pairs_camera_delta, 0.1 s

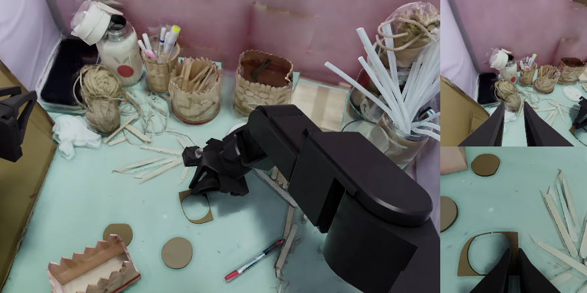R -44 78 874, -69 50 53, -25 -85 47, 10. L -276 -70 660, 32 -59 74, 94 30 -17, 22. Camera 812, 0 -49 -87

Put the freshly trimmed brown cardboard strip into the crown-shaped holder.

R: position x=+2 y=-3 z=-5 rotation rx=+0.0 ry=+0.5 rz=+0.1 grip=-10 | L: position x=+0 y=+0 z=+0 rotation rx=+0.0 ry=+0.0 rz=-0.1 grip=+2
